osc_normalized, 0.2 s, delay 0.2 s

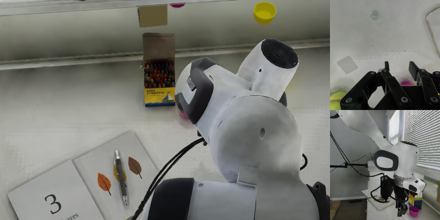R 520 -137 71, 3 23 -97, 18 96 23, 45. Camera 8 50 1149, 49 -7 -87, -14 -99 0

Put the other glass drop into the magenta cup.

[-0.130, -0.025, -0.040, -0.083, 0.000, 0.178, -0.01]
